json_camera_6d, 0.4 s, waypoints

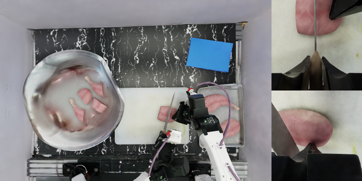R 199 134 797, -27 -6 96, 91 29 28, 0. L 141 214 775, 18 -70 69, 97 26 1, 20. Camera 852, -1 2 -100
{"right": {"position": [0.199, 0.134, 0.797], "rotation": [0.301, -0.953, 0.023, 0.913, 0.295, 0.281], "gripper": 0.000}, "left": {"position": [0.141, 0.214, 0.775], "rotation": [0.190, -0.669, -0.719, 0.965, 0.261, 0.013], "gripper": 0.020}}

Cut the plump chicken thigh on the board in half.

{"right": {"position": [0.201, 0.127, 0.806], "rotation": [0.292, -0.956, -0.003, 0.917, 0.279, 0.284], "gripper": 0.001}, "left": {"position": [0.142, 0.215, 0.788], "rotation": [0.191, -0.668, -0.719, 0.962, 0.272, 0.002], "gripper": 0.000}}
